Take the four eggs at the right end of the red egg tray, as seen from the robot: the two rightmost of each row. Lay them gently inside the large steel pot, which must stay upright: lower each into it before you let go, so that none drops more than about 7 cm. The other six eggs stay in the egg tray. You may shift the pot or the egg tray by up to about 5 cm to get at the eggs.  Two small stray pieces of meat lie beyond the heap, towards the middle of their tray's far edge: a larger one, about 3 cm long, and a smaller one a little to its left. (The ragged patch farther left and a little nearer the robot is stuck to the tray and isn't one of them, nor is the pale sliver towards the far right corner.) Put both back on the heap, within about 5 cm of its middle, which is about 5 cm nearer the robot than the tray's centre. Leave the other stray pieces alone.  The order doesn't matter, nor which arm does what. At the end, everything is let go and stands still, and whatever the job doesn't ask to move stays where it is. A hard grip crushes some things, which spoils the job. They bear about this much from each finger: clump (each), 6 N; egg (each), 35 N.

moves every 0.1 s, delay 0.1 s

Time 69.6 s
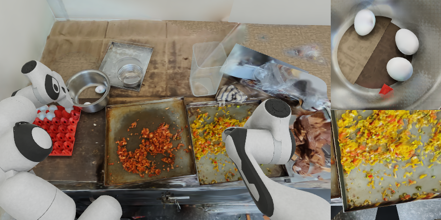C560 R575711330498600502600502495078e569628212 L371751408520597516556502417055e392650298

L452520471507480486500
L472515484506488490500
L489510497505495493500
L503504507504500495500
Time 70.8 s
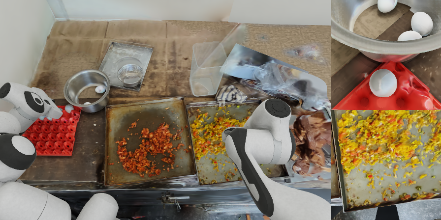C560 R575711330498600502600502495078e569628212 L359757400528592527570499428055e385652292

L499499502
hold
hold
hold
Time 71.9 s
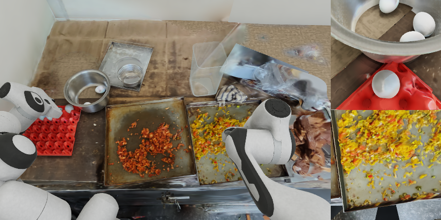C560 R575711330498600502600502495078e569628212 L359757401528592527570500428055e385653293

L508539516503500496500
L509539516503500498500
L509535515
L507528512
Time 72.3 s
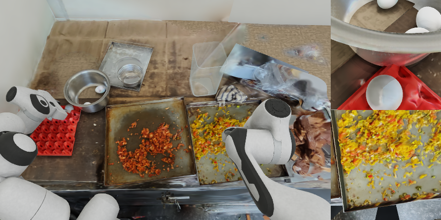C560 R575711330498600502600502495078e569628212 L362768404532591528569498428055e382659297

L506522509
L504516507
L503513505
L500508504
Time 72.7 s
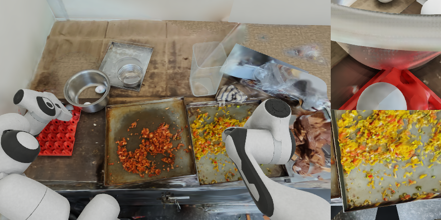C560 R575711330498600502600502495078e569628212 L365774406532590528570498428055e381663299

L499505503
L498503503
L498502503
L498502503
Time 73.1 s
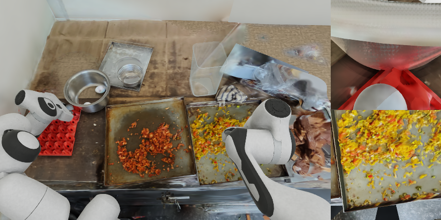C560 R575711330498600502600502495078e569628212 L366776406532590529570498428055e381664300

L498502503
L499502502
L499502502
hold
hold
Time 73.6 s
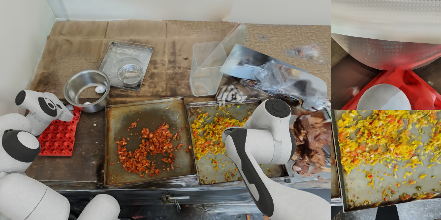C560 R575711330498600502600502495078e569628212 L365776407532590529569499428055e381665300

hold
hold
hold
hold
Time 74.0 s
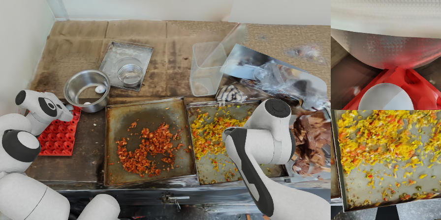C560 R575711330498600502600502495078e569628212 L365776407531590529569500428055e381665300

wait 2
L501499499500499499484
L501499498500499499484
L501499497500499499495
L502499495
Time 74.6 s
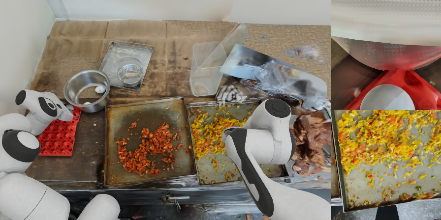C560 R575711330498600502600502495078e569628212 L365776407531590529569500428041e381665300

L503493493
L503486491
L500474486
L496464481
L490450474497499501500
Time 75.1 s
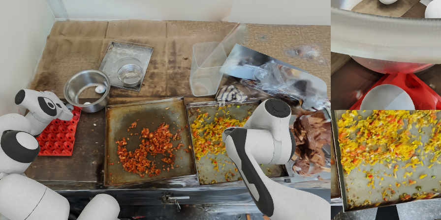C560 R575711330498600502600502495078e569628212 L365774408532590531569500428041e381664299

L487440468495500502500
L486431464490500506500
L486426463486500509500
L501430477483500513500
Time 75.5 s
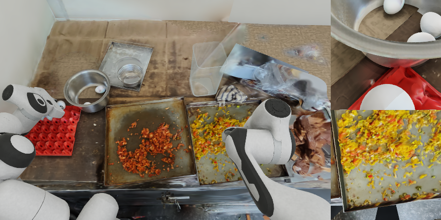C560 R575711330498600502600502495078e569628212 L359759404528591529570502428041e384655294

L515436491480500516500
L535456511479499518500
L548472528479499518500
L550485536482499515500
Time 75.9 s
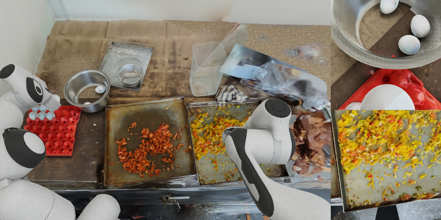C560 R575711330498600502600502495078e569628212 L363742404514598514569501428041e394646295

L547492538485499513500
L526497525490498508500
L507500513493498504500
L493501502496498501500
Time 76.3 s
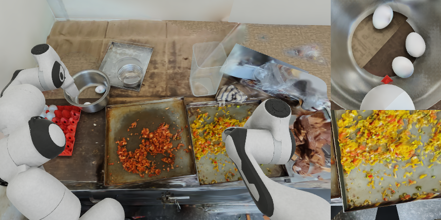C560 R575711330498600502600502495078e569628212 L379739415500600502569501427041e403647304

L487500497497498500500
L490498496497498500500
L495497496497499500500
L498496497
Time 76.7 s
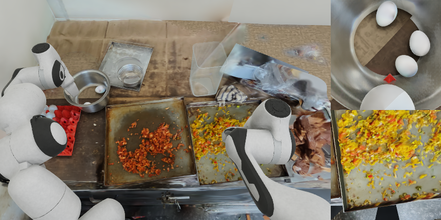C560 R575711330498600502600502495078e569628212 L377740416500600501570501428041e403649305

L500497498
L501499499
hold
hold
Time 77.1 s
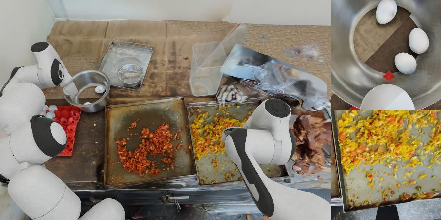C560 R575711330498600502600502495078e569628212 L376739415500600499570499429041e403649305

hold
hold
hold
hold
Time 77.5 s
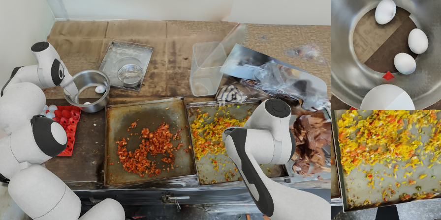C560 R575711330498600502600502495078e569628212 L377739416500600499570500428041e404650307

hold
L506500512
L512501525
L518512540
L522523551
L517543547
L511559540
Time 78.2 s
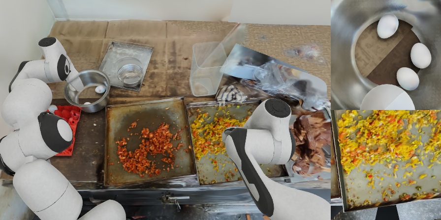C560 R575711330498600502600502495078e569628212 L384742426500600499569500428041e405656313

L502564527
L496562518
L493550514
L493538511503499500500
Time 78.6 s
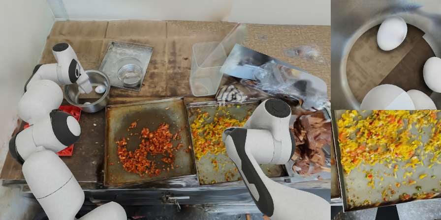C560 R575711330498600502600502495078e569628212 L386759430500600496569497428041e405667320

L495521510504499501500
L496509510504499501500
L497501509504500502500
L497498509504500502500
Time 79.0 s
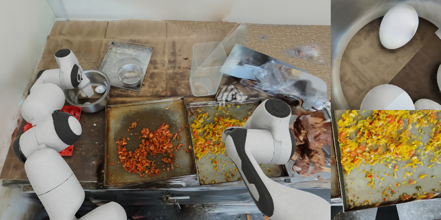C560 R575711330498600502600502495078e569628212 L385767430501600496570496428041e404672322

L498499508503500501500
L498500507503499501500
L498501505
L499502504
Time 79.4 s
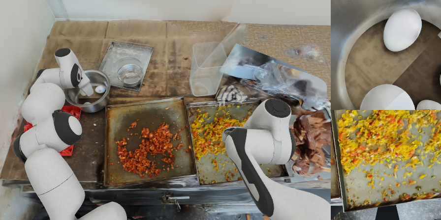C560 R575711330498600502600502495078e569628212 L385766432500600498570498428041e404672322

L499502502
hold
hold
hold
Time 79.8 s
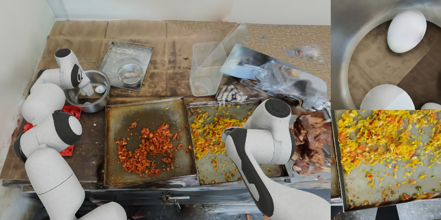C560 R575711330498600502600502495078e569628212 L385767432500600499570499429041e404673322

hold
hold
L501500499500501500519
L501500499500501500519
L501500499500500500512
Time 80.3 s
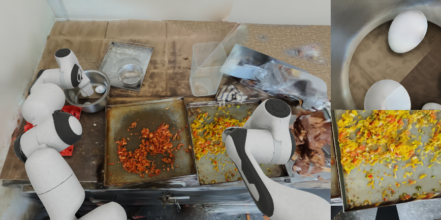C560 R575711330498600502600502495078e569628212 L385767433500600499570500429061e404673322

hold
hold
hold
L501483499
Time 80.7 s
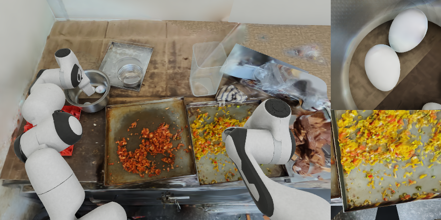C560 R575711330498600502600502495078e569628212 L385767433500600499570500429061e404673322

L501467499
L500443495
L499423489
L495417470
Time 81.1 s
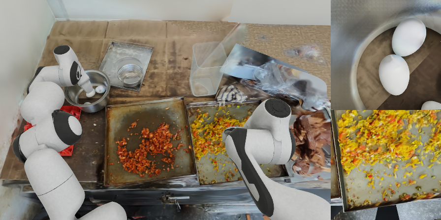C560 R575711330498600502600502495078e569628212 L385759434499600501570502428061e404669321

L493418453497500498500
L493435441496500497500
L494452433496501496500
L499473444496502496500
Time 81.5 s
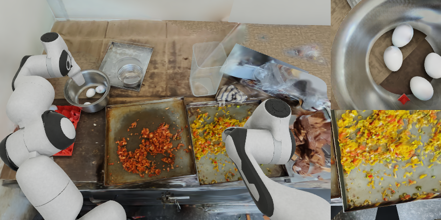C560 R575711330498600502600502495078e569628212 L380735427497600503571504430061e405655312

L504488458496502496500
L508497472497502497500
L510500482498502496500
L508500487499502496500
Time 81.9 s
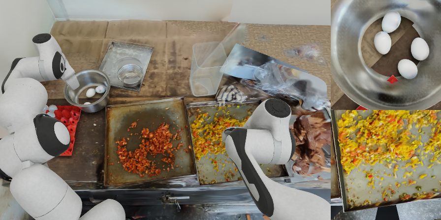C560 R575711330498600502600502495078e569628212 L379732419497600500571502430061e405648306

L506499489499502496500
L503497491
L501496493
L500497496
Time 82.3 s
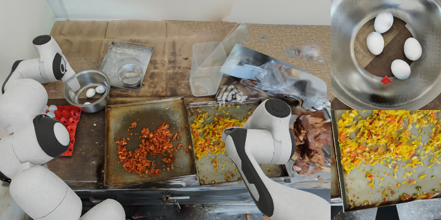C560 R575711330498600502600502495078e569628212 L381732417500600499570499429061e406647305

L500499499
hold
L501501502
L500501502
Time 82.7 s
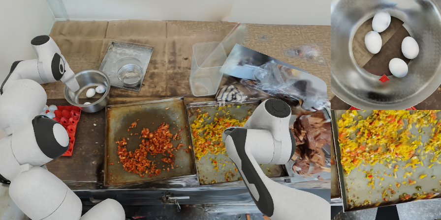C560 R575711330498600502600502495078e569628212 L381731416500600499569499428061e406646304

L500501502
L499501502
L499501502
L499501502
L499501502
L499501502
L499501502
L499501502
L499501502
L499501502
L499501502
L499501502
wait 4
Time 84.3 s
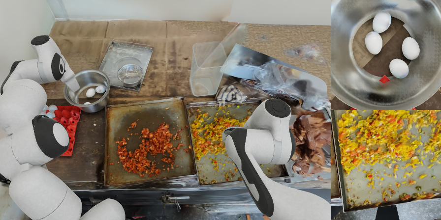C560 R575711330498600502600502495078e569628212 L381732416501600499570499428061e406646304

done
